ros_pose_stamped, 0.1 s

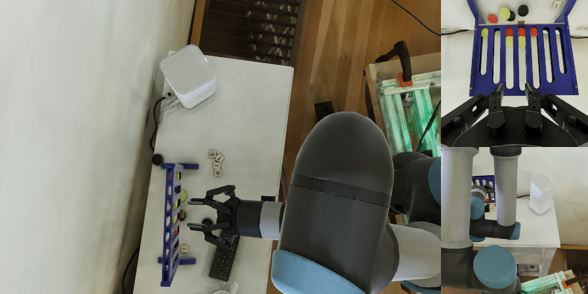R 507 -28 232, 90 -20 -39, 22 98 1, 40. Camera 440 -107 1088, -1 -6 -100, -98 18 0
pose: {position: {x: 0.5070, y: -0.0276, z: 0.2321}, orientation: {x: 0.092, y: 0.828, z: -0.058, w: 0.550}}
gripper: {position: 0.0402}

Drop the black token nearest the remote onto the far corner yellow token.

pose: {position: {x: 0.5009, y: -0.0093, z: 0.1723}, orientation: {x: 0.098, y: 0.917, z: -0.040, w: 0.384}}
